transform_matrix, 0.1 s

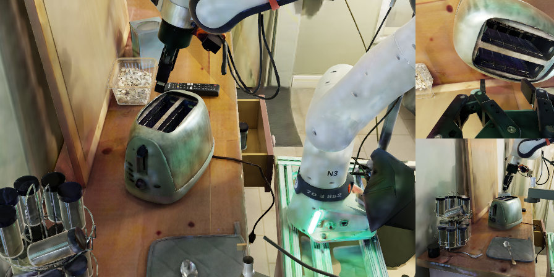R 395 -91 243, 28 -1 -96, 4 100 0, 59. Camera 213 959 874, 6 -80 -60, -100 -7 0
matrix: -0.958 0.041 0.283 0.395 0.040 0.999 -0.011 -0.091 -0.283 0.001 -0.959 0.243; gripper: 0.059

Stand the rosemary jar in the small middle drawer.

matrix: -0.963 0.076 0.257 0.416 0.076 0.997 -0.012 -0.006 -0.257 0.008 -0.966 0.261
